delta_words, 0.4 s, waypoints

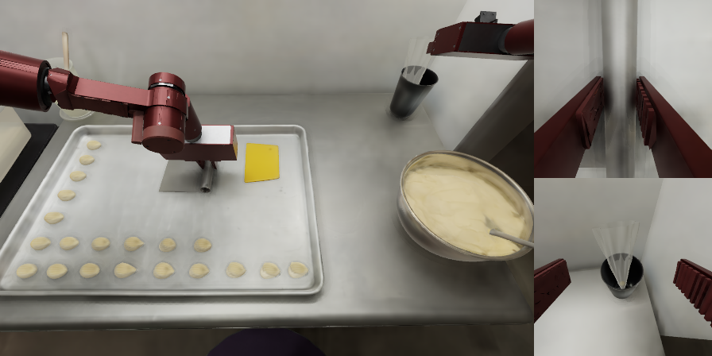R 409 289 549, 11 54 84, 99 0 -12, 88. L -147 513 407, -1 96 29, 100 1 0, 24. Base. Head 0 54. Camera 534, 0 82 58, 100 0 0

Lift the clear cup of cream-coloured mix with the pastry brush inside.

R right 0 open 1 L right 1 tipaway 0 open 20 B500500500 E500500
